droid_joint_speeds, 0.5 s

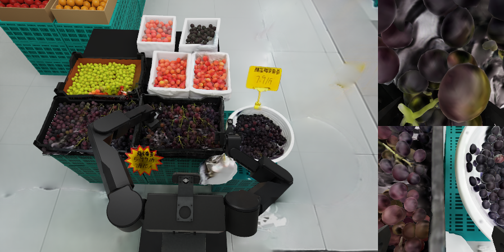R joints -40 43 54 -119 -37 -58 81, 444 -226 136, 56 0 -83, 0 -100 -1, 99. L joints 85 -30 -115 65 95 -6 -67, 537 228 58, -5 5 -100, -65 -76 0, 73. Camera -103 1 1181, 51 -1 -86, 2 -100 2

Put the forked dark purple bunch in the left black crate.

[0.00, 0.00, 0.00, 0.00, 0.00, 0.00, 0.00, 0.01, -0.02, 0.00, 0.05, -0.01, -0.03, -0.01, -0.03, 0.36]
